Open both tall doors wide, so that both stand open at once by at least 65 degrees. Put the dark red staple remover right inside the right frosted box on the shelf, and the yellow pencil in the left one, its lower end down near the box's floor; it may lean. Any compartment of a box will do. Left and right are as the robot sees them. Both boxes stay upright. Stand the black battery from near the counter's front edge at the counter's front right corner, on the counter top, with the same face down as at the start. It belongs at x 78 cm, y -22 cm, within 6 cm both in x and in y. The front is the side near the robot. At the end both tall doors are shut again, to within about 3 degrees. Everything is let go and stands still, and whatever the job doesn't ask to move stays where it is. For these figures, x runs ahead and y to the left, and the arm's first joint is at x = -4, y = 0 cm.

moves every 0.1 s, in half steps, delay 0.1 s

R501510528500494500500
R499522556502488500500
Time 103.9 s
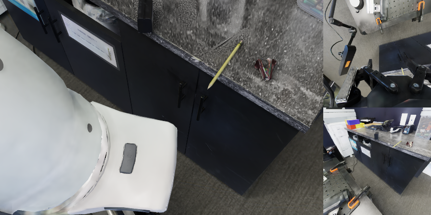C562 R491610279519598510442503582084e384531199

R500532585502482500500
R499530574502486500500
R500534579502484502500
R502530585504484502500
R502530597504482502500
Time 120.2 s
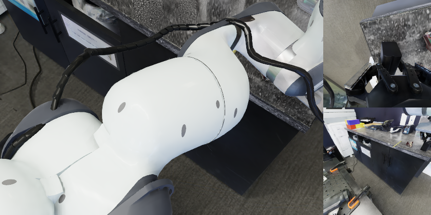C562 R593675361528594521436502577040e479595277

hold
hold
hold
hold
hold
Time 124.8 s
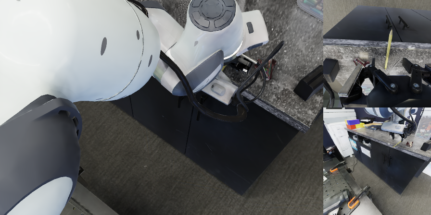C562 R539673374523590536417499555068e460555277

R492488499
R498488498
R502486496
R507486495
R507486495
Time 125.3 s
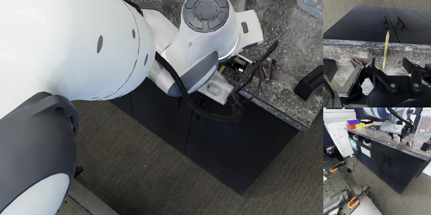C562 R537673374523590536416499555068e459554277

R507486495
R505488495
R505492495
R505498495
R505500495
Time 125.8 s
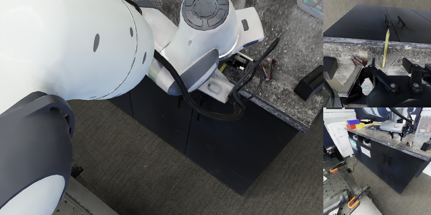C562 R538671374524590537416500554068e459554276

R504502497
hold
hold
hold
hold
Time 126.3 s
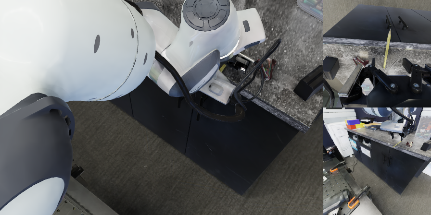C562 R538671373524590536416501554068e459553276

hold
hold
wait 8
R506520513500500500468
R511536522500500500468
R515548526500502500469
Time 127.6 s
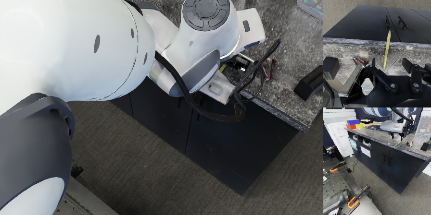C562 R538671373524590536416500555053e459554277

R517546528502502500483
R521546529
R523542527
R523536527
R521534525
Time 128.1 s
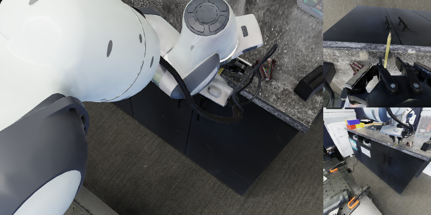C562 R539678375523591536417500555036e461558279

R519532525
R519530525
R519530525
R517528522
R516524520
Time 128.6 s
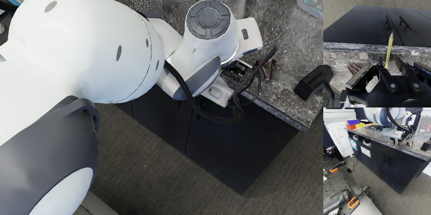C562 R540681377523591536417500555036e462561280

R514518518
R514514518
R512512516
R512510516
R512512516
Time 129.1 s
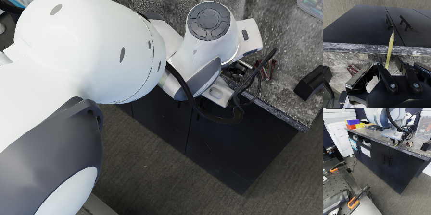C562 R540682377523590536417500555036e463563281

R510512513
R509510509
R503508504
R500508500
R498508496
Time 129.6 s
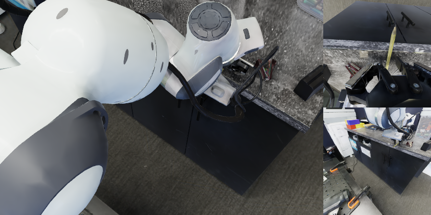C562 R542683380525589537417500555036e463565282

R497508494
R497508494
R497508494
R497508494498500502464
R497508494498500502464
R497508494498500502465
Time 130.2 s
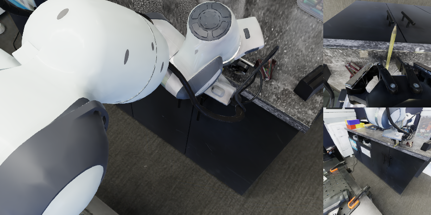C562 R543682379525589537417500556021e463565282

R491508495498500502480
R486510496498500504494
R486510496498500504494
R486510496498500504494
R486510496
R486510496
R486510496
R486510496
R495492507
R502474518
R517472540
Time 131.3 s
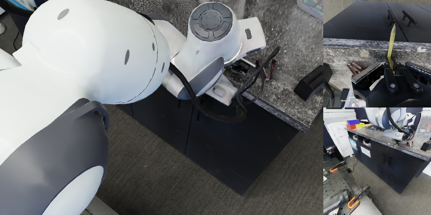C562 R543682380525589537417500556006e464566282

R530472554
R537476557
R540486555
R536494549
R531494542
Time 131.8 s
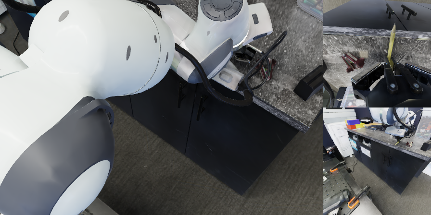C562 R547681388524590536417499556006e464571285

R528492536
R523488529
R519488523
R516492518
R512496516
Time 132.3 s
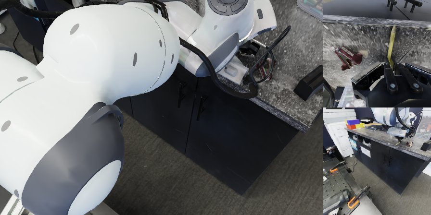C562 R550682392524590537417499556006e466578287

R510502513
R509502509
R505502505
hold
hold
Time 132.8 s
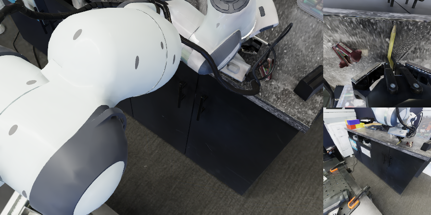C562 R552682394525589538417500556006e466581287

hold
hold
hold
hold
hold
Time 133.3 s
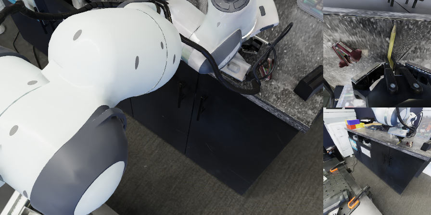C562 R552682394525590537417500556006e466581287

hold
hold
hold
hold
R500502498498500500534
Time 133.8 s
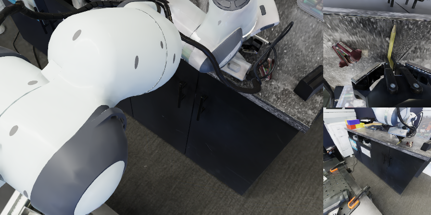C562 R552682394524590537417500556007e466581288

R500502498500500500534
R500502498500500500534
R502500496500500500523
R504500497500500498511
R504498497
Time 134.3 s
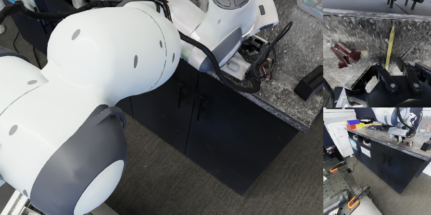C562 R551683394524590536417500556041e465580288

R504498498
R504498498
R502498498
R502498498
R502498498
R502498498
R488464486
R471430472
R445426459500500500500
R420424448
R417432450
R406450446498498502500
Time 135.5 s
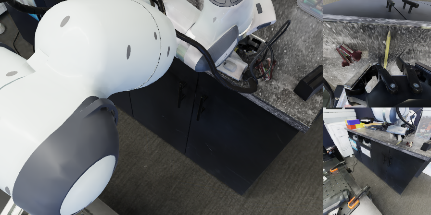C562 R546678391524591535417500556041e463573286

R400466442
R394476441
R415474451
R414474449500500500500
R412472449500498500500
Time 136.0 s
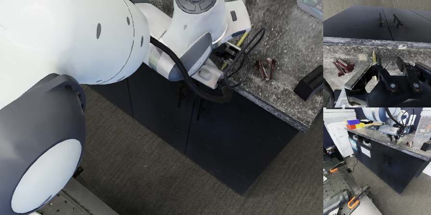C562 R532680384522592533417500555041e458562284

R404474446500498500500
R423470456
R422482458500498500500
R422494460
R420506462
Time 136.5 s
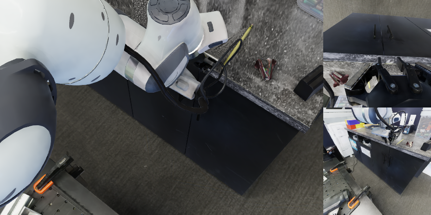C562 R519683378520593531416500555041e453557284

R429526471502498498500
R442540481
R457550493502496498500
R477562505
R490572517504498497500
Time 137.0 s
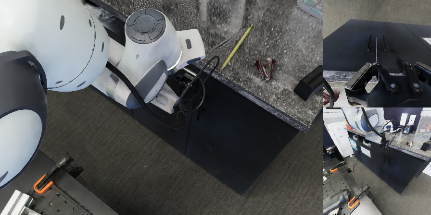C562 R509695374518594529416500554041e452559286

R499576528504498497500
R504550533507498495500
R511548544509498495500
R516548550509498495500
R518552555508498497500
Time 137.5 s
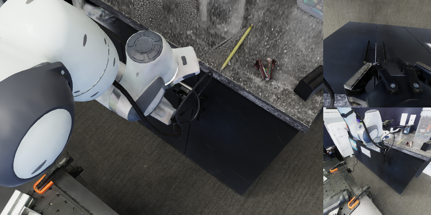C562 R509710375518594528416500554041e454571292

R516540550508498497500
R516534550506498497500
R516524550506500497500
R516516548506500497500
R515510544506500499500
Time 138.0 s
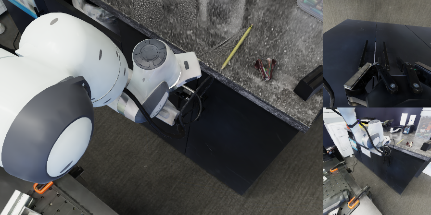C562 R512721381519594529415501553041e456582295

R514504538
R512500534
R510496531
R511496528
R511496528
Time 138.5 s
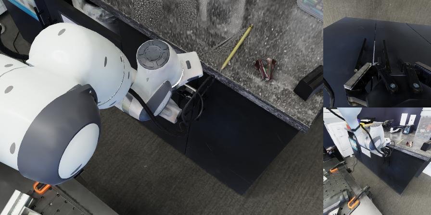C562 R513725384519594529415500553041e456588296

R511496528
R509492523
R508488519
R506482517
R504480515
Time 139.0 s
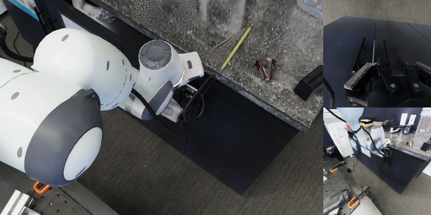C562 R514727386519594529415501553041e456591297

R504478515
R503480512
R499486506
R496490502
R494492499
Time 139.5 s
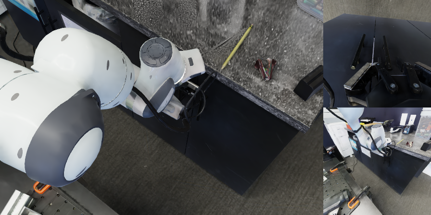C562 R515725388520593531415500553041e456592297

R494494497
R494494497
R494494497
R497494496
R497496494
R497498494
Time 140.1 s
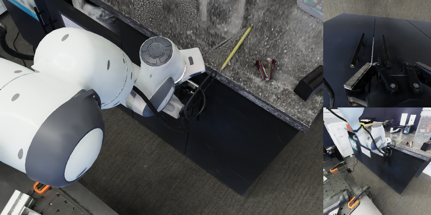C562 R515724389519593532415500553041e457591296

R495500491
R497500494
R497500496
hold
hold
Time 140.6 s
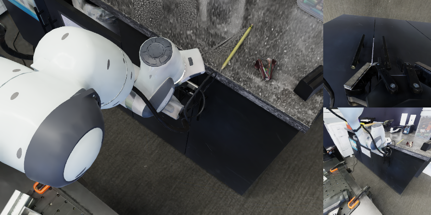C562 R515724387519593531415500553041e457590296

hold
hold
hold
R504500498500498498460
R508500497500498498460
R508500497500498498460
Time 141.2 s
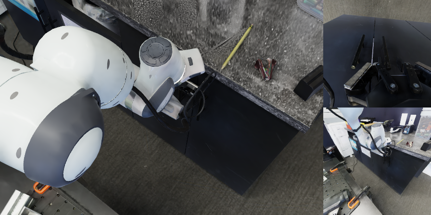C562 R515724387519593531415500553025e457590296

R506500497500500498475
hold
hold
hold
R500500500500500500514
R489500489500502500488
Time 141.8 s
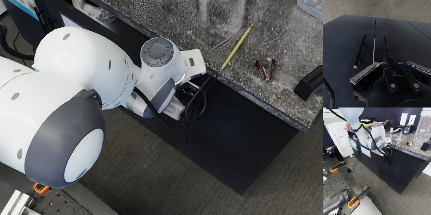C562 R515724387519593531415500553012e457590296

R477500477500504498488
R454500460500510498481
R500500500500500500489
R500500500500500500489
R505500505498498502489
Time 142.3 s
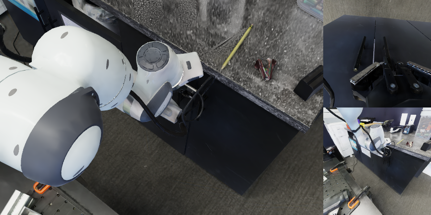C562 R514724385520593531416500554012e456589296

R505500505
R505500505
R498500500
R493498495498502502490
R482498486498506502490
R472498479498508502490
R456498466498510502490
R441498457498514502490
R430498449498514502490
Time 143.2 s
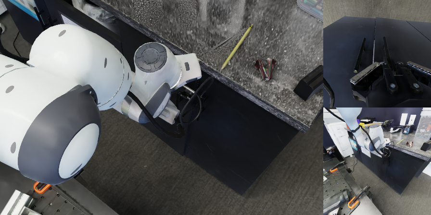C562 R512724383521593531417500556012e455587297

R420498448496514502490
R433498458496510502490
R436498464498510502490
R443498473500510500490
R448498478500510500490
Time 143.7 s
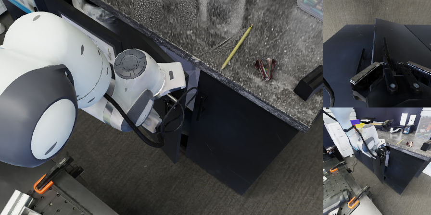C562 R502724376521594528421500561012e449581298

R462498485500508498490
R467498490500508498490
R474498495502508498490
R478498497502506496490
R480498500502506496490
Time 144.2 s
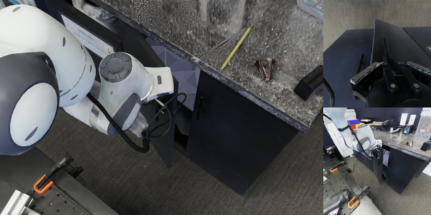C562 R496724373521594526423500564012e445578299

R482498500502506496490
R480498500502506496490
R482498500504506497490
R486498502504506497490
R490498503502504496490
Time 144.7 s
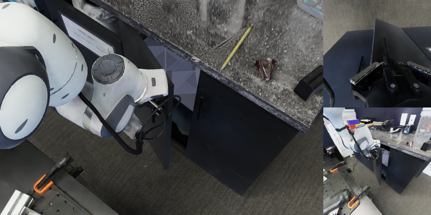C562 R493724372522594526424500565012e442577300

R493498505
R495498505
R495498505
R495498505
R497498506
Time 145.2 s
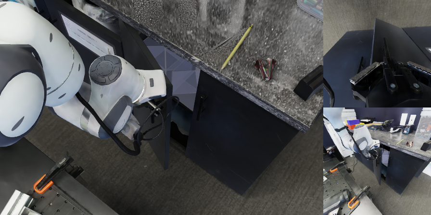C562 R492724371523594526425500566012e441577300

R499498508
R501498508
R503498508
R505498509
R505498509
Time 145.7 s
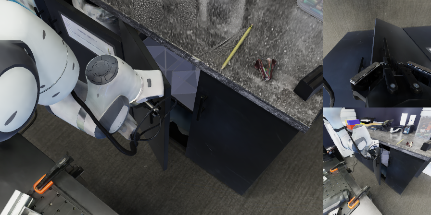C562 R492724371524594525425501567012e440577301

R505498509504500500525
R505498509504500500525
R505498509504500500525
R502502502500500502515
R503508492
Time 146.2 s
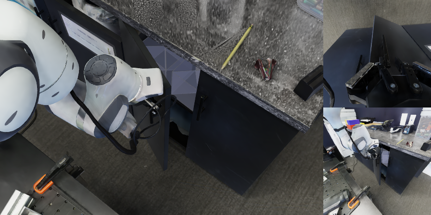C562 R492723373525593528425500566037e440577301

R503510490
R503510490
R501510492
R501508494
R498504498
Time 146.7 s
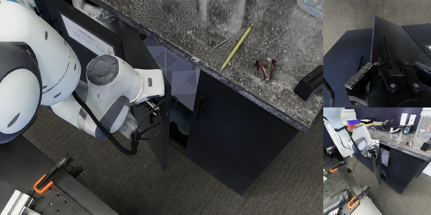C562 R492724372524593527426499567037e440577301

hold
hold
R481460488
R461418471
R464372467500494500500
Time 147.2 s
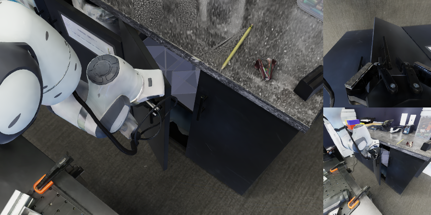C562 R492723372523593527425499567037e440574299

R468332462498490502500
R479358461498490502500
R487354454496490503500
R493354455496488503500
R511366463496488503500
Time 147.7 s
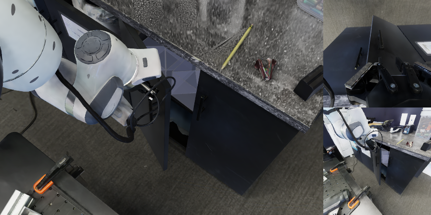C562 R489699372521593529422498562037e439558291

R522376470498490504500
R544414483500492504500
R559448493
R568478502502496500500
R576494517
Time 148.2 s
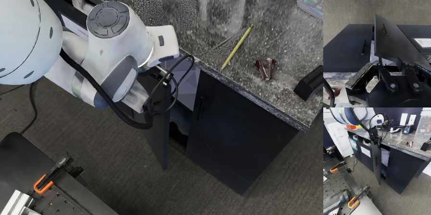C562 R499683371518594530419497558037e443548282

R581502528504498498500
R586510539
R568516535
R570520537504500498500
R572522539
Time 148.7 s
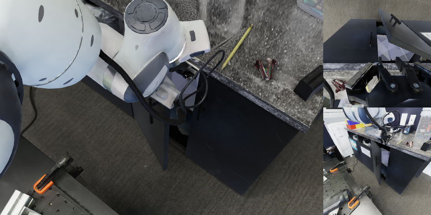C562 R514682374519593531419497558037e450552281

R552538533
R533554526502498498500
R514568518
R500574514
R498574516504496498500
